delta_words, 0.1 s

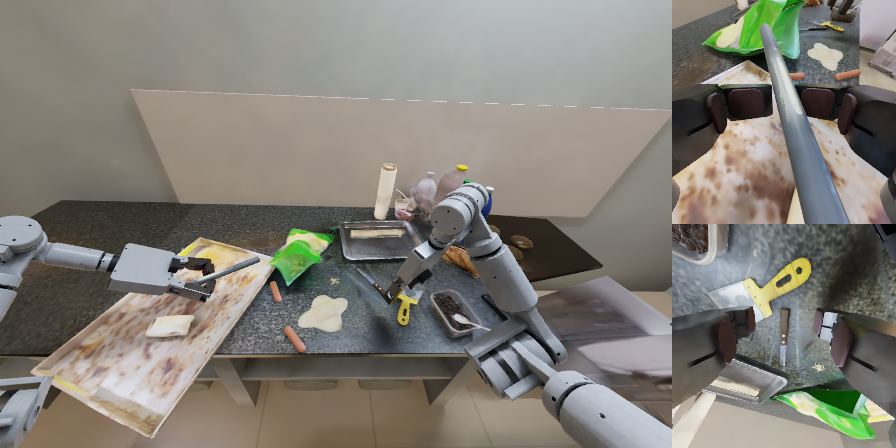R 254 677 513, -11 98 17, -83 0 -56, 100. L -374 652 520, 75 59 30, 38 -1 -92, 3. Base. Camera 765, 2 60 80, 100 -4 0

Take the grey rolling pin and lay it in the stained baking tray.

R right 0 open 1 L left 38 down 5 away 34 ccw 4 tipleft 1 close 1 B500500500
